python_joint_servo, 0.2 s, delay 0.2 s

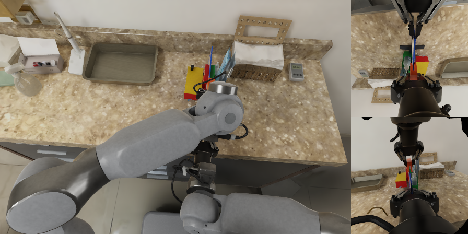R joints -92 -65 93 134 157 26 78, 473 -52 146, 94 -6 -33, -7 -100 -2, 4. L joints -83 -80 82 -81 -8 -26 68, 574 -61 202, 64 -3 -77, 7 100 1, 20. Camera 176 24 821, 43 3 -90, 8 -100 0
right.servo_j([-1.609, -1.137, 1.624, 2.336, 2.734, 0.459, 1.361])
right.gripper.move(0.004)
left.servo_j([-1.453, -1.397, 1.432, -1.407, -0.141, -0.458, 1.186])
left.gripper.move(0.020)

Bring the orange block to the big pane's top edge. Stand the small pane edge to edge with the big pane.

right.gripper.move(0.000)
left.servo_j([-1.446, -1.402, 1.442, -1.420, -0.133, -0.438, 1.184])
left.gripper.move(0.000)
